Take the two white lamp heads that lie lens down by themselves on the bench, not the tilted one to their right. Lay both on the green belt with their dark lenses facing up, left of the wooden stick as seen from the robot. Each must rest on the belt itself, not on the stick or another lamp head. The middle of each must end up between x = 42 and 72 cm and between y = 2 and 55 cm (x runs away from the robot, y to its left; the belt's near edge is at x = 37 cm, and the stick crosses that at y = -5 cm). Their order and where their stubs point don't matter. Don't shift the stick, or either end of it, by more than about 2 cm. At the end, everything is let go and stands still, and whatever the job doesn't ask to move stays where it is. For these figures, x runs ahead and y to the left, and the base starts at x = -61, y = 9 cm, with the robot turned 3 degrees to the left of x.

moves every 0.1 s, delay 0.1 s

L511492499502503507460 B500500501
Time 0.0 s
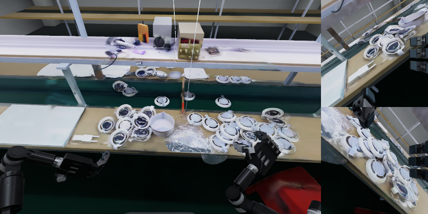C543 R619685372479574564402487483114e613646263 L393696357468531589595507532114e382645265 E500543

L520486498504505515460
L525484498505506518479
L524484498504506518469
L523483499504506518508
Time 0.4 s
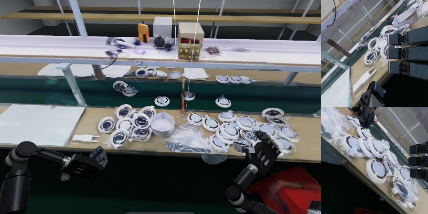C543 R619685372479574564402487483114e613646263 L401690356469520593593525526041e385646263 E500543

L523484499505506517500
L523484499505506517500
L523484499505506518500
L522483500505506518500
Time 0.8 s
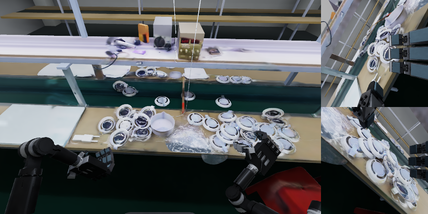C543 R619685372479574564402487483114e613646263 L412683356475505597585549519044e390646263 E500543

L522483499505506517500
L521483500505506517500
L521484500505506517500
L521484500506506518500
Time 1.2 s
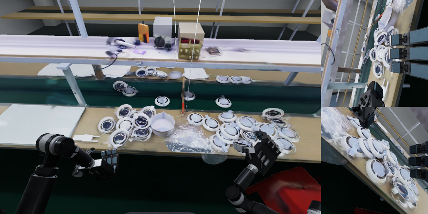C543 R619685372479574564402487483114e613646263 L422677355484495599572568515044e396645267 E500543

L521484500506506518500
L520484500505505517500
L520484500505505517500
L520484500505506517500e515493514
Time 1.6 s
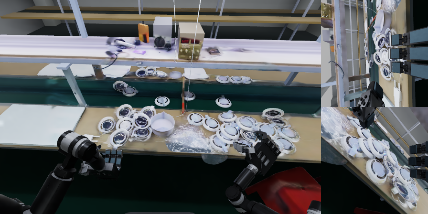C543 R619685372479574564402487483114e613646263 L429672355494486599556581515044e403643270 E500543

L520484500505506517500e515493514
L519484501506506517500
L519484500506506517500
L518485500505506517500
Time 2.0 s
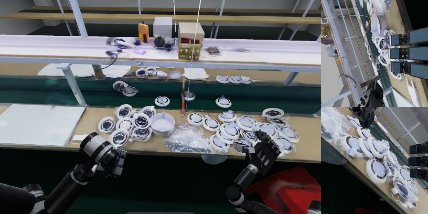C543 R619685372479574564402487483114e613646263 L438667354507480598536592516044e410640275 E500543

L519485500505506517500
L519485501506506517500
L519486500506506517500
L518486500505506517500
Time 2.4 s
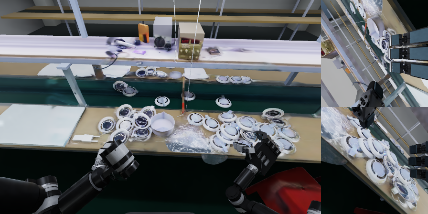C543 R619685372479574564402487483114e613646263 L445661354521477595513597521044e417637278 E500543

L518486500505506517500
L517486500505506516500
L517486500505506516500
L517487500506506517500
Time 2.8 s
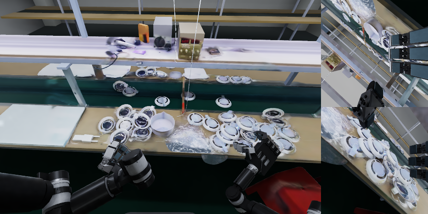C543 R619685372479574564402487483114e613646263 L453656354537479591488596527044e425634280 E500543

L517487500506507517500
L516488500505507516500
L516488500505506516500
L516488500505506517500
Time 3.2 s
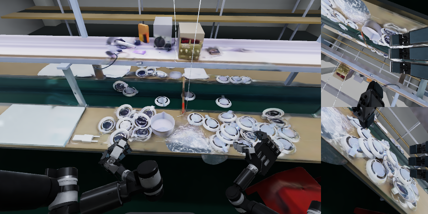C543 R619685372479574564402487483114e613646263 L458652353548484586470589534045e429631281 E500543

L516488500505506517500
L515488500506507516500
L515488500506507516500
L515489500505506517500
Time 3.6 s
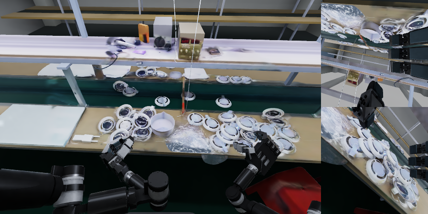C543 R619685372479574564402487483114e613646263 L464648353559492581452577543045e434629281 E500543

L515489500505507517500
L509493500503504509500e501501495
L503497500e500502495
hold
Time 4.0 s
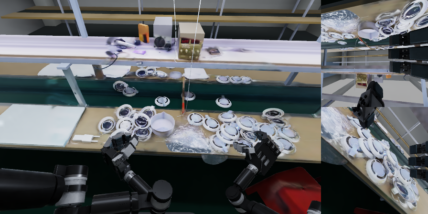C543 R619685372479574564402487483114e613646263 L468645354564499577442564549045e435628280 E500543

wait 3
B504497495
B509495490
B513493486
B516491483
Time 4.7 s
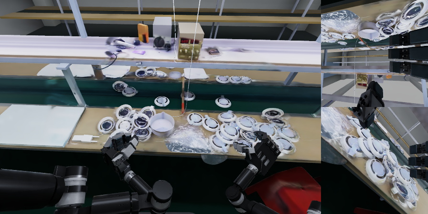C543 R620685372479574564402487483114e614646263 L469645354564500577442565549045e436628281 E500543

B517491481
B517490481
B517490480
B517490480
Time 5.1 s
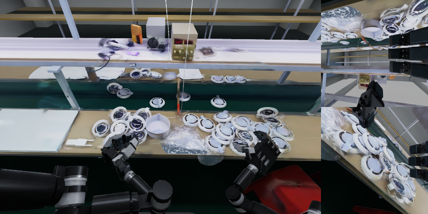C543 R620685373479574564402487483114e614646264 L469645356565499576442565550045e436628282 E500543

B518490480
B518490480
B518491480
B517491480
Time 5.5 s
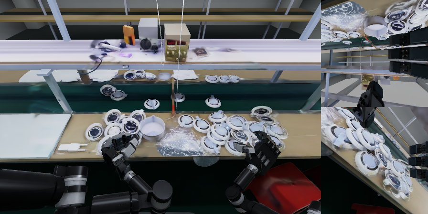C543 R619686370480574564402487485114e611647262 L468646355566499575443565550045e434629282 E500543

B517491480
B517490480
B517490480
B518490480
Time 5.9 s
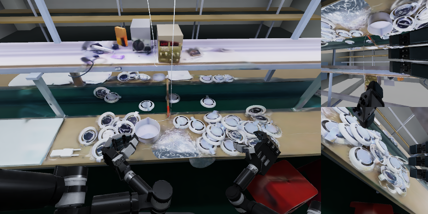C543 R624690371479574564402487484114e617651263 L473650355565499576442565550045e439633281 E500543

B518490479
B518491479
B517491480
B517491480
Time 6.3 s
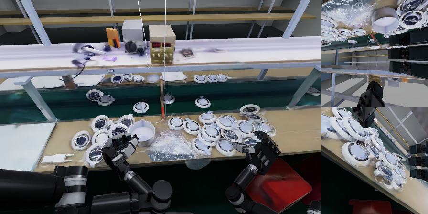C543 R620686373479574564402487483114e613647265 L468646356565499576442565550045e435629283 E500543

B517490480
B517490480
B518490480
B518490479
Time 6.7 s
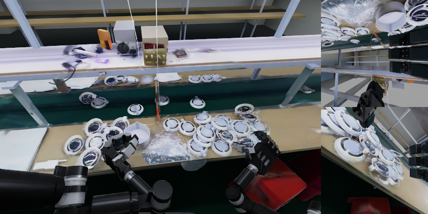C544 R620686374479574564402487484114e613647266 L469646358565499576442565550045e435629284 E500543

B518491480
B517491480
B517491480
B517490480
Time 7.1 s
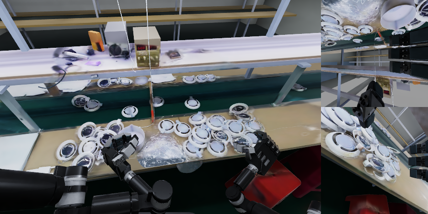C543 R623687376478574564402487482114e617648267 L472647357564499577442565549045e439629283 E500543

B517490480
B518490479
B518490479
B518491480
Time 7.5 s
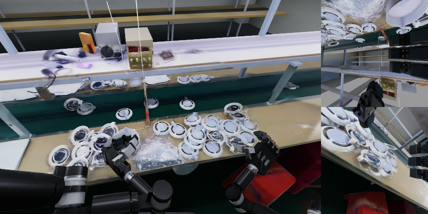C544 R616688370480574564402487485114e608648261 L465647355566499575443565551045e431630282 E500543

B518491480
B517491480
B517491480
B517490480
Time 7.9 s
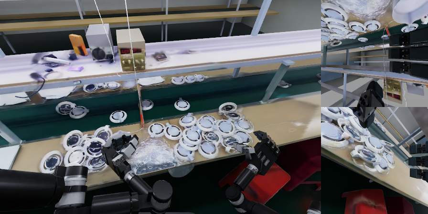C543 R617687371479574564402487483114e611648263 L466647354565499576442565550045e433630280 E500543

B517490480
B518490480
B518491480
B518491479
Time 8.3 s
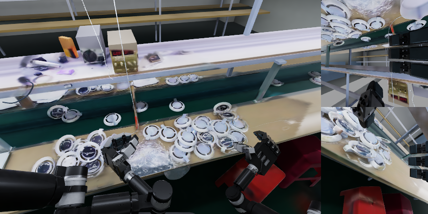C543 R619684373479574564402487483114e612644264 L468643355564499577442565549045e435626281 E500543

B518491480
B517491480
B517490480
B517490480
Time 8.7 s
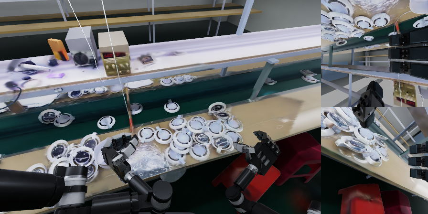C543 R618688372479574564402487483114e611649264 L467648355565499576442565550044e434631281 E500543

B517490480
B518491479
B518491479
B518491480
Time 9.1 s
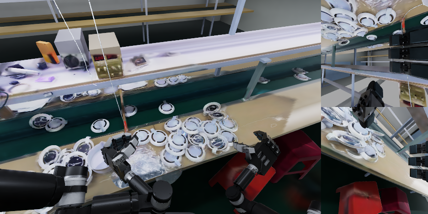C543 R622683369479574564402487483114e615644260 L471643352565499576442565550044e437626278 E500543

B518491480
B518491480
B517491480
B517490480
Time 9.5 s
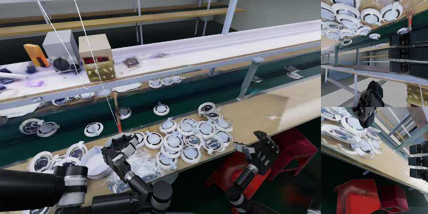C543 R620686372479574564402487483114e613647263 L469646355565499576442565550044e436629281 E500543

B517490480
B518490480
B518491480
B518491479
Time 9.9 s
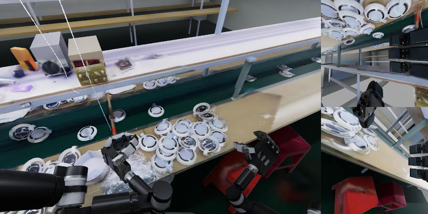C542 R621683375479574564402487483114e614644267 L470643358565499576442565550044e437626284 E500543

B518491479
B518491480
B518491480
B517491480
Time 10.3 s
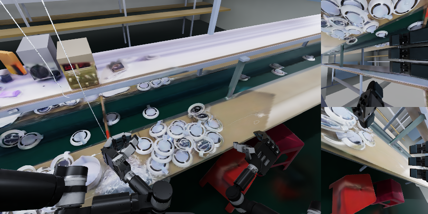C543 R616688376478574564402487483114e610648267 L465647357564499577442565549044e432630283 E500543

B517491480
B517491480
B518491480
B518491480
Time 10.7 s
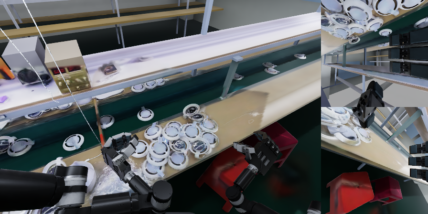C543 R619688375479574564402487484114e612649267 L468648359565499576442565550044e434631286 E500543

B518490480
B518490480
B517490480
B517491480
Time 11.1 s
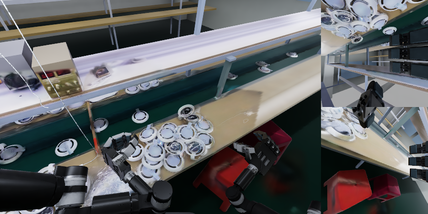C543 R618684375480574564402487484114e610645266 L467644359566499576443565550044e433627286 E500543

B517491479
B518491480
B518491480
B518491480
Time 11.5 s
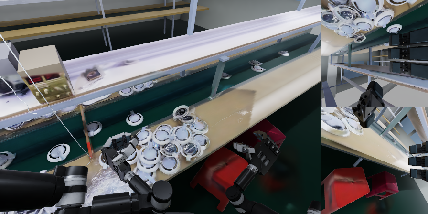C542 R620685373480574564402487485114e611646264 L468644359566499575443565551044e434627286 E500543

B518491480
B518491480
B517491479
B517491479
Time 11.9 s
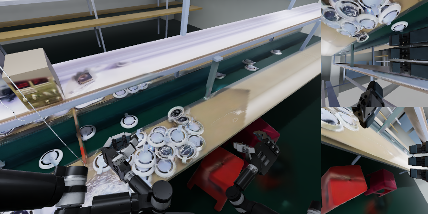C543 R619685373480574564402487484114e611646265 L468645358566499575443565550044e434627285 E500543

B517491480
B518491480
B518491480
B518491480
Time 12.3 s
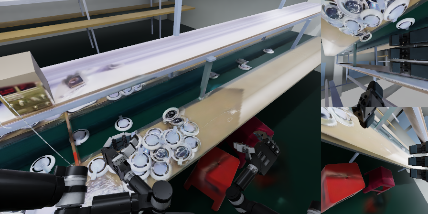C543 R620686373479574564402487484114e612647264 L468645356565499576442565550044e435628283 E500543

B513493485
B509496490
B505498494
hold
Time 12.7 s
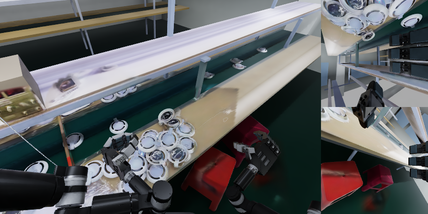C544 R617683369479574564402487483114e610644260 L466643352565499576442565550044e433626278 E500543

hold
hold
hold
hold
E695500
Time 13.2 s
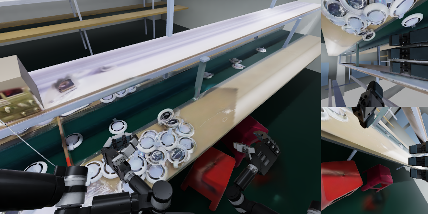C544 R617683369479574564402487483114e610644260 L466643351565499576442565550044e433626278 E504543

E695500
E654500
E584500
E523500
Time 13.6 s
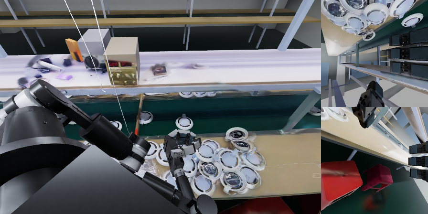C543 R675689284518574565409487540114e609650197 L539649353596499528479565573044e471631310 E535543

hold
hold
L500502500e498501500
L500508500498500504500e496503497
L499517501496500509500e492505494
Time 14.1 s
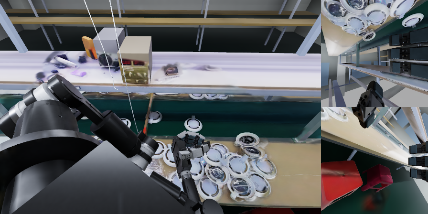C543 R678689270523574563413487547114e606650189 L549649349598501520484565575044e476632311 E539543

L497524502495500512500e488507491
L494531503495500516500e485508487
L489537506494499520500e482509484
L483541509494499522500e480509483
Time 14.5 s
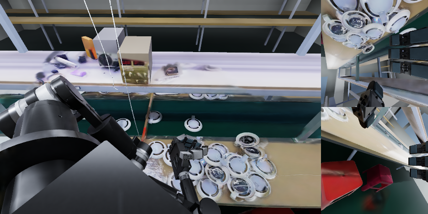C543 R678689270523574563413487547114e606650189 L547661350596523519471566569045e472635307 E539543

L475544512495498525500e478509482
L467547516496498528500e478508481
L458547519496498531500e476508482
L448546522497497533500e475507482
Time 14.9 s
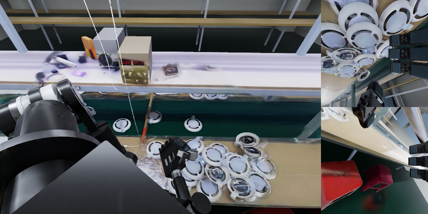C543 R678689270523574563413487547114e606650189 L533683357575564518441551562045e462638298 E539543

L440542523498497533500e476505483
L434537523499497534500e476505484
L430532522499497534500e477504485
L431525520499498532500e478503487
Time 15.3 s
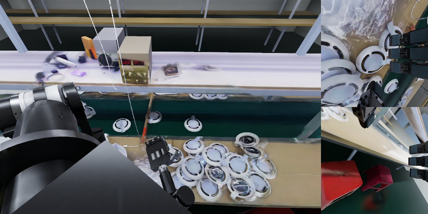C543 R678689270523574563413487547114e606650189 L510697365539590518422522558045e454640293 E539543

L437517517499498528500e480502489
L446511514500498523500e485501492
L459507510500499518500e490500494
L475503505500499511500e494500496
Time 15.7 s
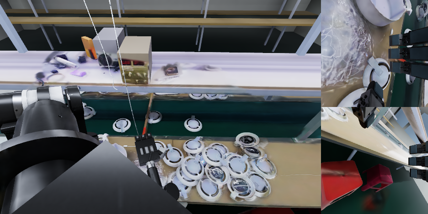C543 R678689270523574563413487547114e606650189 L485704372501599517417492556045e447641288 E539543

L491501501500500504500e498500499
L499500500
hold
hold
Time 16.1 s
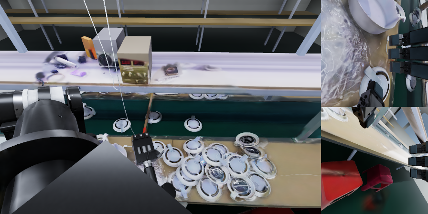C543 R678689270523574563413487547114e606650189 L481705372494598516418486555045e445641288 E539543

hold
hold
hold
L499519502495500498500e503502506
L497555503486499496500e508505516
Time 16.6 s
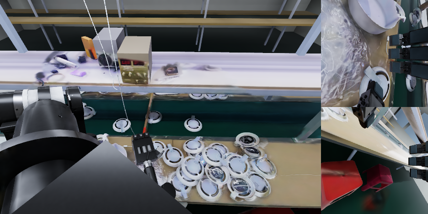C543 R678689270523574563413487547114e606650189 L481706372495599515418487556045e446642288 E539543

L495561502484498495500e510505519
L496531501492498497500e505502510
L499506500
hold
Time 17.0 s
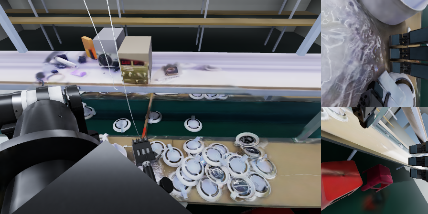C543 R678689270523574563413487547114e606650189 L479723373500600500417500555045e448643293 E539543

hold
hold
hold
hold
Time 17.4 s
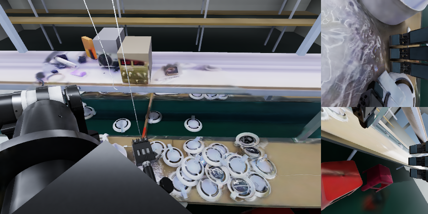C543 R678689270523574563413487547114e606650189 L479723373500600500417500555044e448643293 E539543

hold
hold
hold
hold
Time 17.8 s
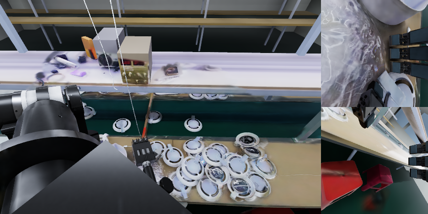C543 R678689270523574563413487547114e606650189 L479723373500600500417500555044e448643293 E539543

L500500501500500500460
L500500500500500500460
hold
hold
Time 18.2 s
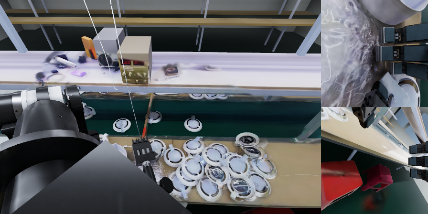C543 R678689270523574563413487547114e606650189 L479723373500600500416500555000e448643293 E539543

hold
hold
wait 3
L497499501
L494498502
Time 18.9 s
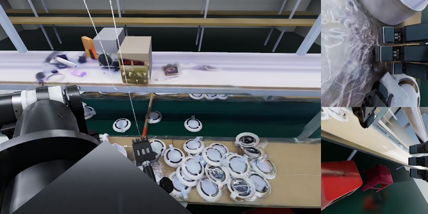C543 R678689270523574563413487547114e606650189 L479723373500600500416500555000e448643293 E539543

L495493501
L496489501
L498479501e480500492
L499470500e477499490
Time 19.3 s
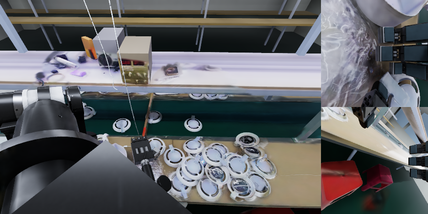C543 R678689270523574563413487547114e606650189 L478719374500600500416500555000e443643290 E539543

L496468479501504496500
L490469461502507494500
L485470453502508493500
L485467456502508492500
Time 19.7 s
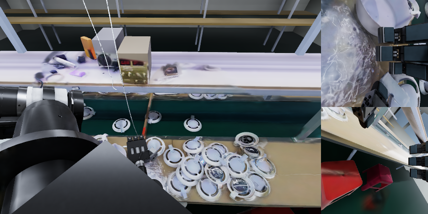C543 R678689270523574563413487547114e606650189 L475706364505600502421503561000e428639281 E539543

L482466457502508492500e443481487
L481465459503509492500e443480495
L479463463504510491500
L478461465504510491500
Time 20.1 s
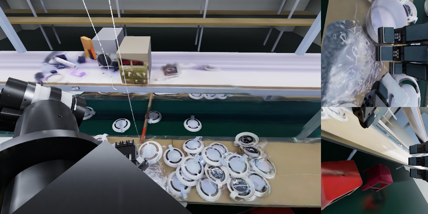C543 R678689270523574563413487547114e606650189 L469691347519598505430510570000e405630275 E539543

L475459469504511490500
L473457474504511489500
L470456482504512489500
L468455488504513489500
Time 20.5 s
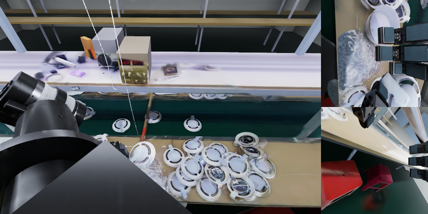C543 R678689270523574563413487547114e606650189 L459674335536593507444516581000e382617278 E539543

L466456497504514488500
L465457505505513488500
L465459515505513489500
L466461522504513489500
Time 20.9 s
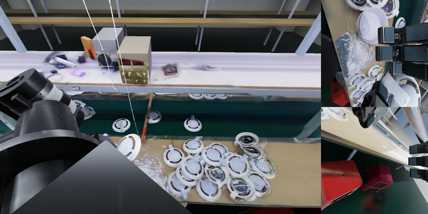C543 R678689270523574563413487547114e606650189 L446655335553584504464518591000e362603296 E539543

L467465529504512490500
L468468533504511490500
L482482519502506495500
L495495505
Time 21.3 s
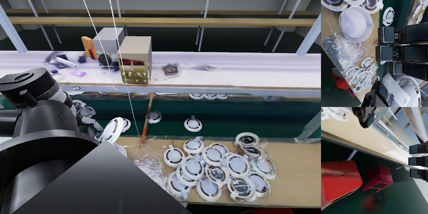C543 R678689270523574563413487547114e606650189 L433641346566576500481517597000e353592322 E539543

hold
hold
hold
hold
